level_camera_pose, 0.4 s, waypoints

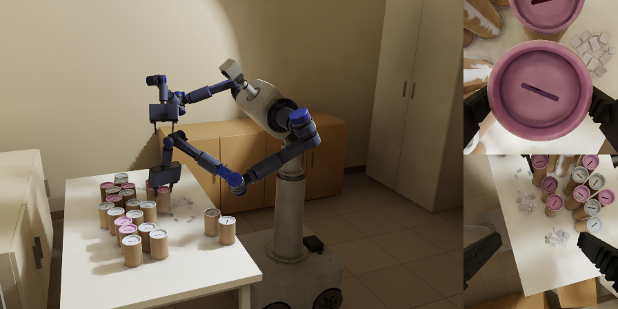R -355 626 2055, 3 91 -42, -100 -1 -8, 82. L -327 833 1760, -18 96 22, 78 0 62, 71. Base. Camera 949, 0 34 94, 100 0 0
R411657764503591458400499492082 L418708690482596522578500562071 B500500500

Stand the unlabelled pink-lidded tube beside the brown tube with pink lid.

L414712689482596522578500562058
